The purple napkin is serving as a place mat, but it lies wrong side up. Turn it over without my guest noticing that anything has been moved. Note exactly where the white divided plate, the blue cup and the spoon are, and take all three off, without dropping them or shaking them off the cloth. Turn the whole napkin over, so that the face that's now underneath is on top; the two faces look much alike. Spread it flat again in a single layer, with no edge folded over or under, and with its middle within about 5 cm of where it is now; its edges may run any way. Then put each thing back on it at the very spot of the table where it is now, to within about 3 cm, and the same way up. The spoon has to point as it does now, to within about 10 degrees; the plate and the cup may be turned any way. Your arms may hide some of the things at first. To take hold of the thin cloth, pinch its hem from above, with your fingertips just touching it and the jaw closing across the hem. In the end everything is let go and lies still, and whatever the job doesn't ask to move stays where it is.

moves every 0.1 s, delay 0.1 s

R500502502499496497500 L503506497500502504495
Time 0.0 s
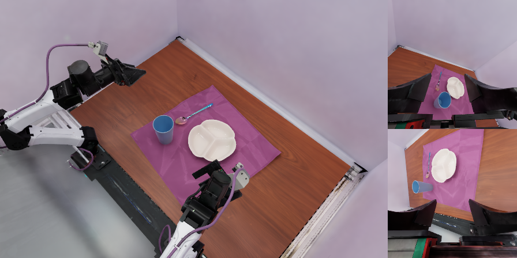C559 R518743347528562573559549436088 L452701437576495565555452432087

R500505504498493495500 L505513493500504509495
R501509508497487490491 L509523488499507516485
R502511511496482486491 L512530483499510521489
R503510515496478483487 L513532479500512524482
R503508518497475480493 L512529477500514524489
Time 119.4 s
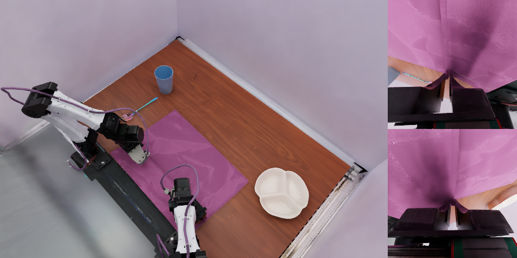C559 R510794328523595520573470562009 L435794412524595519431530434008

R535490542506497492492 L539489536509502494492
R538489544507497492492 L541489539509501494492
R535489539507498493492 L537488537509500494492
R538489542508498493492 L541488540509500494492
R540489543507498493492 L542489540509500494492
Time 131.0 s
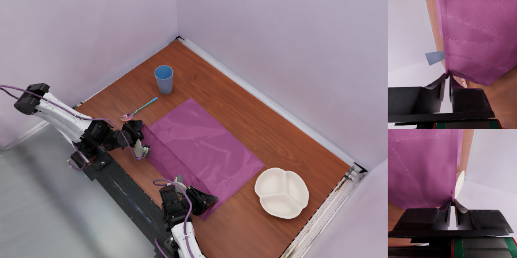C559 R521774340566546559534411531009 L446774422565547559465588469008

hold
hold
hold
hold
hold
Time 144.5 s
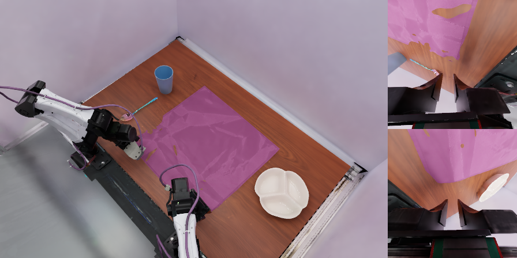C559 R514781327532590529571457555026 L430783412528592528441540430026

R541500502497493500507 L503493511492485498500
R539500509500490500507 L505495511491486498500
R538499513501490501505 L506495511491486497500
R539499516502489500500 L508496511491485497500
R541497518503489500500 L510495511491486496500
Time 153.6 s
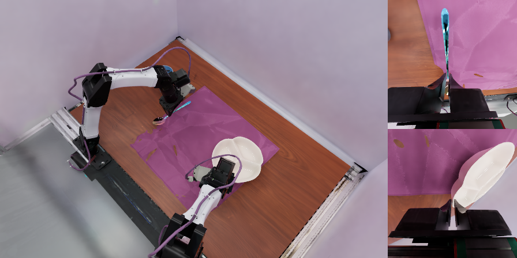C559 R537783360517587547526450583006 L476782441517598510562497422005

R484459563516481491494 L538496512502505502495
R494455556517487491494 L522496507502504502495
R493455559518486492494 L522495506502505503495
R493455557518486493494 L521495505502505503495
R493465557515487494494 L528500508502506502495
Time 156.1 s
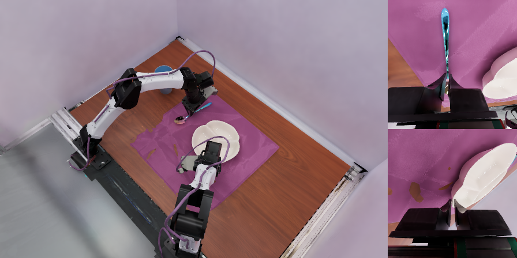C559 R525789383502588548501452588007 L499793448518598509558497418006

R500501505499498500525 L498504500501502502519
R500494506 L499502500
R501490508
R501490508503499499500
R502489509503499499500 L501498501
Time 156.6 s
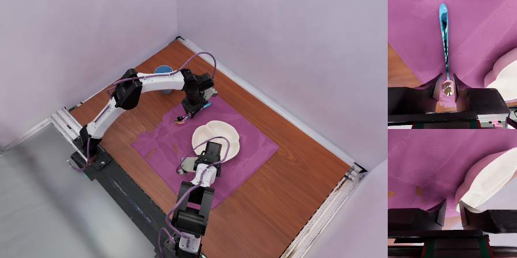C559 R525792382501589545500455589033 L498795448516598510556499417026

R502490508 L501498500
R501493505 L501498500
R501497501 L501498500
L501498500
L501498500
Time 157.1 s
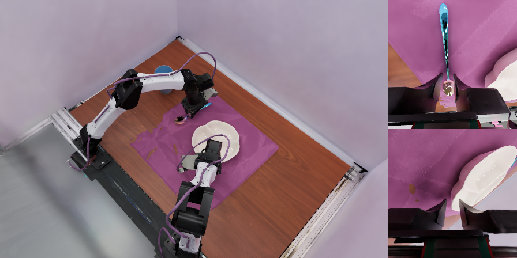C559 R525790384501588547499453588033 L498795448516598510556499417026

L501498500
L501498500
L501498500
hold
hold
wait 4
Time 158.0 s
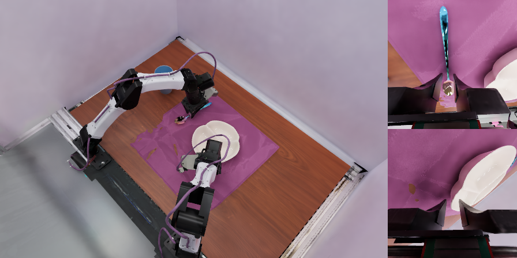C559 R525790384501588547499453588033 L498794448516598510556499417026

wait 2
R500491493 L498488499
R499481488 L496477498
R505470477500503500500 L490460505502498499500
R512464470500505500500 L485447512504496497500
R524475466498510501512 L479442520505494496507
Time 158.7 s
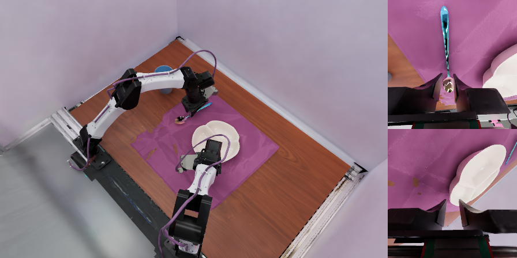C559 R525783381502587549499451587033 L498792448515598510556500417026

R533488465496513501512 L477436527507492494507
R535499469495514502508 L478436532509491493505
R536501471496515502508 L477441536510490493505
R536498472497515501508 L475446534509491494500
R536495474499515501506 L475451532509491495500
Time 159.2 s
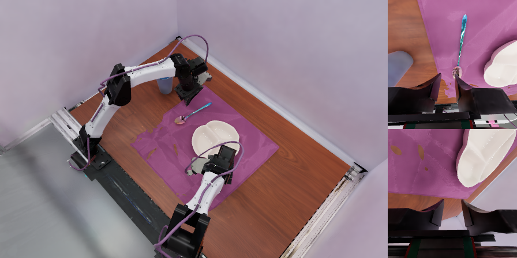C559 R537777369509588547514452587049 L491776456517597516562502422034

R537494474499515500500 L473452533509491495500
R538494475500515500500 L473450535510490494500
R537493477500515500500 L473451535510490494500
R526492486501510500500 L480459526509493494500
R523492489501509500500 L481464523509494495500
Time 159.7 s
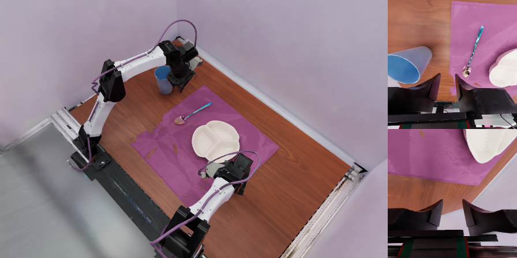C559 R551775358518588543531453583052 L484766467517595525570506429036

R520493490500508500500 L482469520508495495500
R522494489500509500500 L481471521508494495500
R521495490500508500500 L483472519508495495500
R518497492500507500500 L483474520508495496500
R515499493499506501500 L485477517507496496500
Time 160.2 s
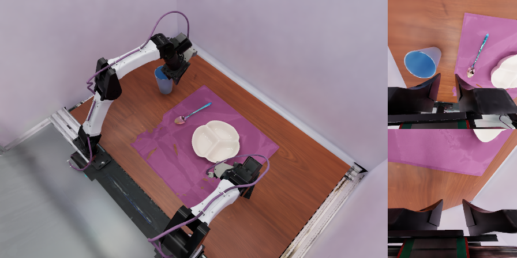C559 R557773354522588542538452579052 L479760473518593531575507434036

R513500494499505501500 L488480515506497496500
R513500495499505501500 L489481514506497496500
R512502495499505501500 L489480514507497496500
R512503494499505501500 L489479514507497495500
R511503496499505501500 L491479513507497495500
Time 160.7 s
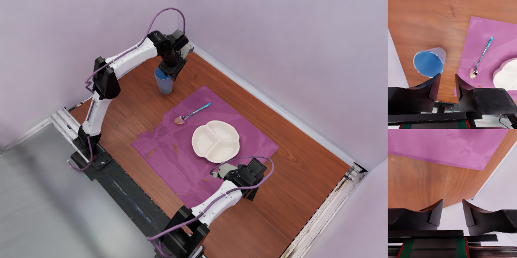C559 R561771352525587542541452577052 L476759476517593533577508436036

R509504497499504501500 L492481511506497495500
R507504499499503501500 L493483509506498496500
R507504500499503501500 L494485507505498496500
R507504500499503501500 L495485506505499497500
R507504500499503501500 L494485506505499497500
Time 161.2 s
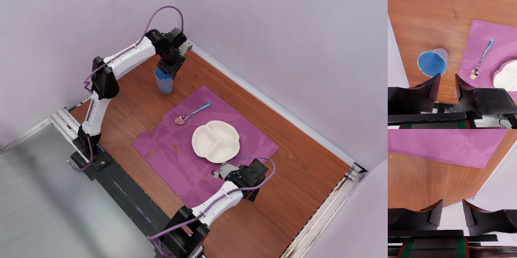C559 R562771351525588541542452577052 L475758478518592534577508437036

R506503499 L495485506505499497500
R504501499 L497489505504499497500
R502499499 L499495503
R502499500 L501502501
L501506500
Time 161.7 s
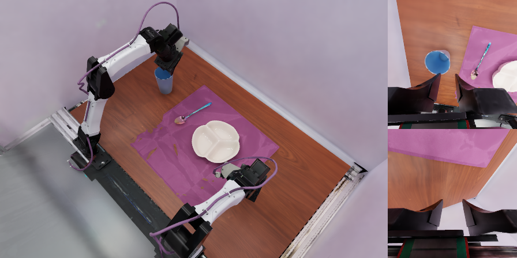C559 R563773351525588540545453576052 L474752479521589539579508439036

L501506499
L501505499
L501505499
L501504499
L501504499
L501504500
L501504500
L501504500
L501504500
L501504500
L500503500
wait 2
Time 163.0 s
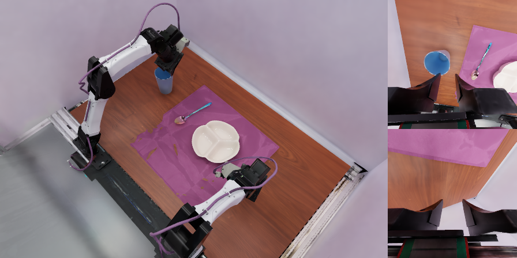C559 R563772351525588540545453576052 L474754479521590539579509439036

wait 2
L499509501
L498519503
L499528504
L500526506
L503512509503500496500
L505506510504500495500
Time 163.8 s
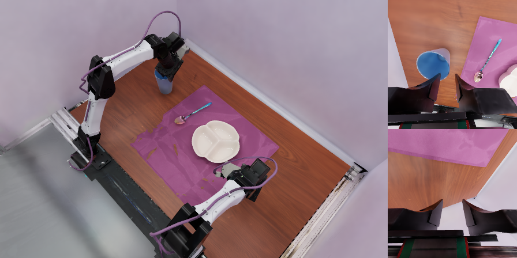C559 R563772351525588540545452576052 L472764479517592536578510438036

L506504509504500495500
L505506507503500496500
L503506505502500497500
L502502504502500497500
L502503504502500497500
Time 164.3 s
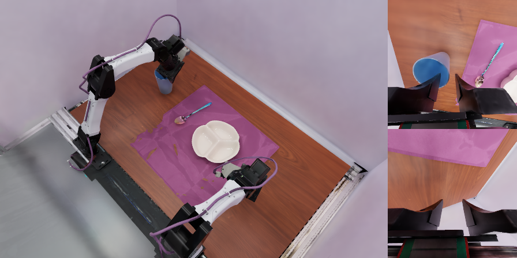C559 R563772351525588540545452576052 L474768481518591538578509439036

L501505504
L501506504
L501505504
L501503504
L501501503
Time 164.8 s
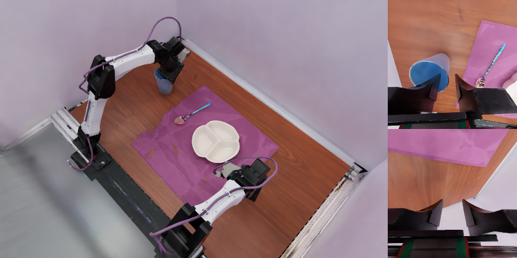C559 R563772351525588540545452576052 L474771481519590538579509439036

L500500503
L500499502
hold
hold
L500497501
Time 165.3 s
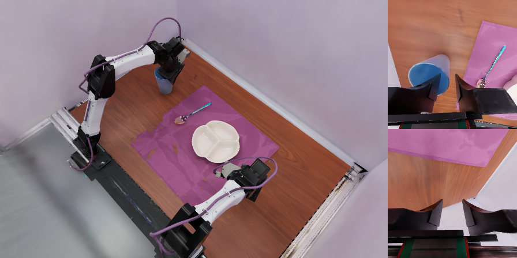C559 R563772351525588540545452576052 L474772482519590539579509439036

L501496500500501499464
L501495500500501499464
L501495499500501499476
L500495499500500500495
L500495500501500500495
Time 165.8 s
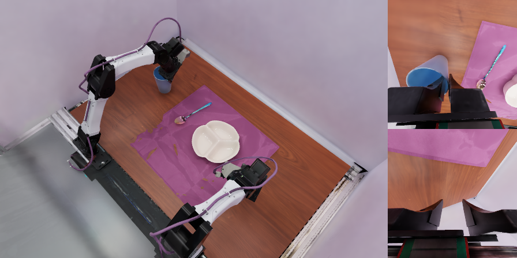C559 R563772351525588540545452576052 L474773482520590538578508438006

L499496500501500500495
L499496500
L499496500
L499496500
L499496500
L500496500
L499496500
L500496500
L500497500
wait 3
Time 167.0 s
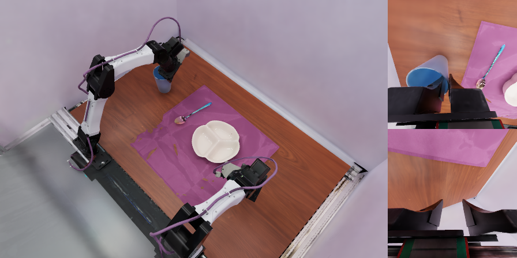C559 R563772351525588540545452576052 L474772482520590538578509438006

L500486500502499497495
L500472498505499495495
L501453488508501491495
L501440478511503488495
L501456465508507491495
L503479455504511494495
L506502453500513498495
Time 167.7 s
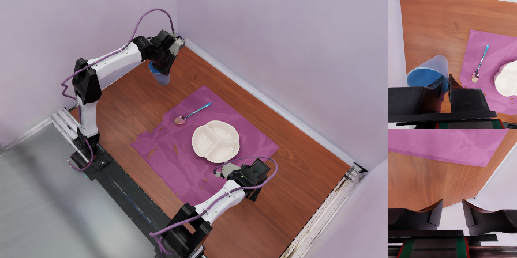C559 R563772351525588540545452576052 L472752476532582547577507437006

L507516465498511500495
L508516465498511500495
L510510463499512498495
L510506455500514496495
L511503463500512496495
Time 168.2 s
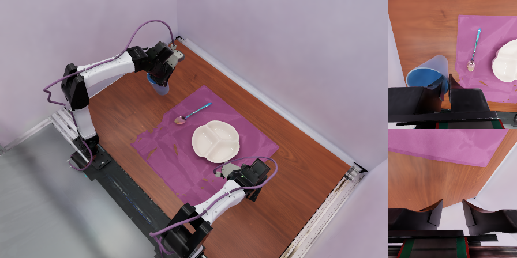C559 R563772351525588540545452576052 L471753460536583542568508427006

L511503463500512496495
L511506463499512496495
L509511455499514498495
L509510461498512498495
L510507461499512497495
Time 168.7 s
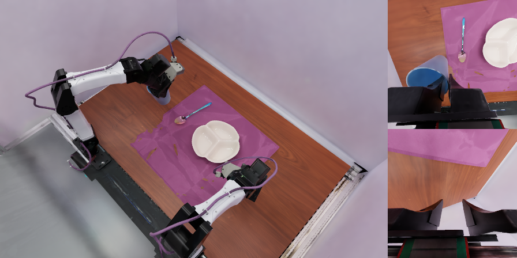C559 R563772351525588540545452576052 L471752444544582537556507418006

L510507461499511497495
L508510454498513498495
L508509462498511499495
L507508463499510498495
L506509461498509499495
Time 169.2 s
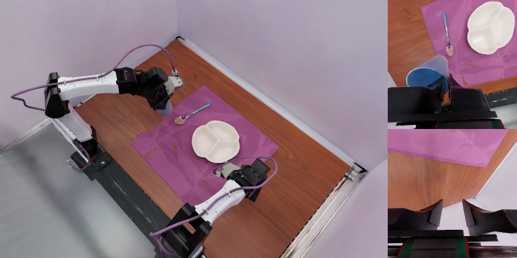C559 R563772351525588540545452576052 L472751429551580530543507410006

L505511453498511499495
L506509462498508499495
L505517465498507502495
L504524468499506504495
L504527472499505505495
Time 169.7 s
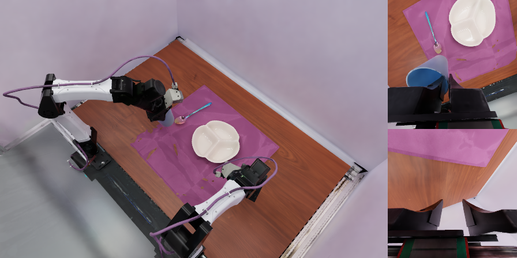C559 R563772351525588540545452576052 L473751414556580522530506405006

L504533480498503508495
L505535492498499509495
L506539497498498510495
L505536497498498509495
L504534497498499509495
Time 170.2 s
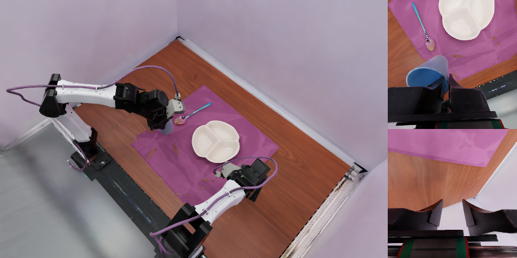C559 R563772351525588540545452576052 L472757409551584519525507403006

L505530497498499507495
L505530497498499507495
L505529497498499507495
L505528497498499507495
L504528497498499507495
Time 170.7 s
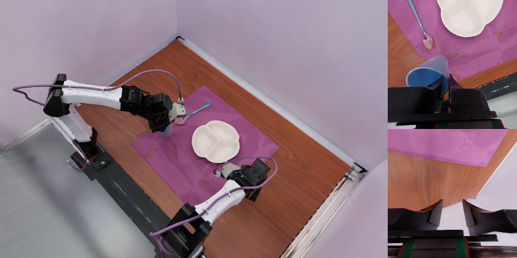C559 R563772351525588540545452576052 L472762409547586519524508403006

L504529497498499507495
L504529497498499507495
L504526497498499506495
L503523497498499505495
L503520497498499504531
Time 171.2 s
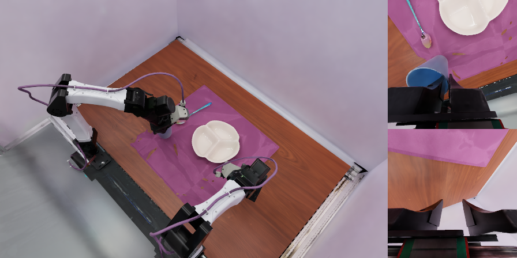C559 R563772351525588540545452576052 L472765409543588519524509403006

L503519497498499503531
L503519497498499503528
L503520497498499504500
L501519497498499504500
L500514497499499503500
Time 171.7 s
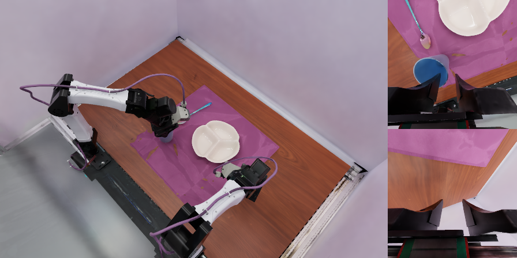C559 R563772351525588540545452576052 L473767409542589519524509403036

L499507498
L500500498
L501498498
L500499498
L500499498
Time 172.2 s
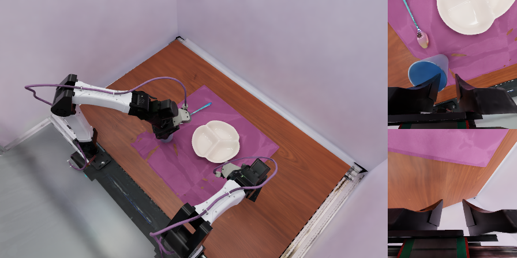C559 R563772351525588540545452576052 L473770408540590519525509404036

hold
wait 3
L499485500
L499472500
L498450503
L499433505
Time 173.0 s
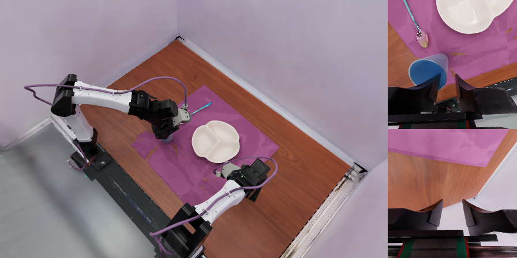C559 R563772351525588540545452576052 L473767408540590519525509404036

L489446519500494501506
L476469532499488503506
L466491540499484507505
L464496545499482505507
L467495542500483503507
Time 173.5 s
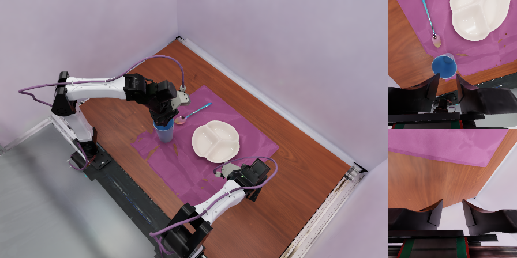C559 R563772351525588540545452576052 L472753416539589522535508407043

L469495542500483501505
L475496531500488501500
L476498531500487501500
L475499532500487501500
L472499539500484501500
